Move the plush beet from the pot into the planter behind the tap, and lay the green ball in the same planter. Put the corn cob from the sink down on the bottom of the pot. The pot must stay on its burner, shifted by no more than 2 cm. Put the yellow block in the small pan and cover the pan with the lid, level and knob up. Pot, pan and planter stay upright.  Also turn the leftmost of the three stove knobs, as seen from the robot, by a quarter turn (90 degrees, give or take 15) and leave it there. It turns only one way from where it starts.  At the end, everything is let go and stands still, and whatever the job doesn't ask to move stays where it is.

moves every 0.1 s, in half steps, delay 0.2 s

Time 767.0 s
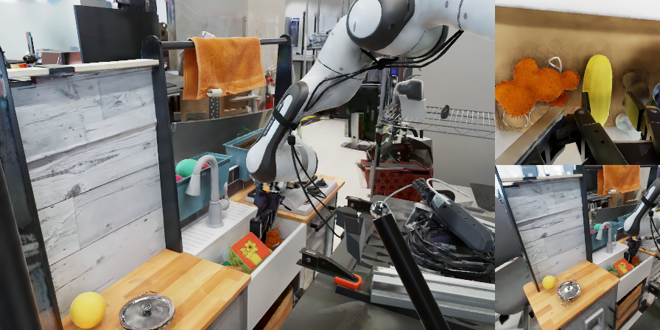C519 R514649498483598494458488410041e576500444

R491530516508502500500
R491528514508502500500
R491524514508500500500
R491522514508500498500
R492520514508500498500
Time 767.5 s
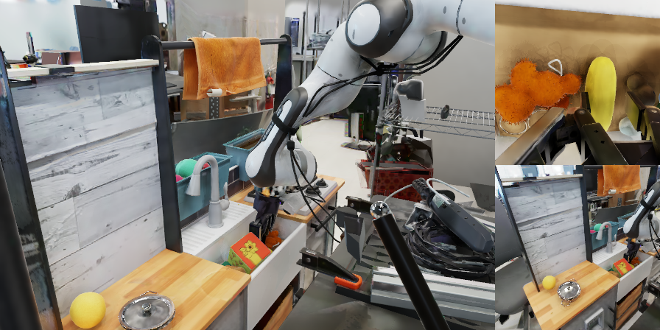C519 R513651499483598494458488410041e576502444

R494520513508500498500
R494520511508502498500
R496518511508502498500
R494516509506502501500
R495512507
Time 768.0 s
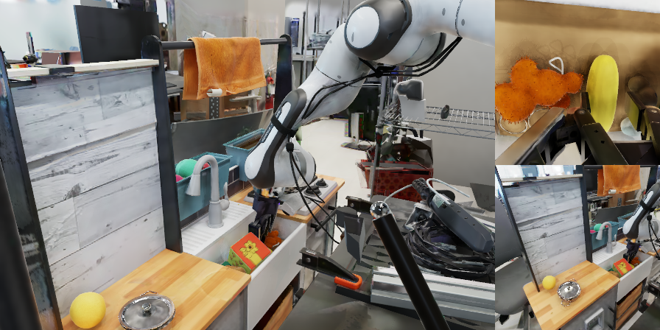C519 R513652499484599496458490410041e575504443

R497508507
R499502506
hold
R500496500
R500496498
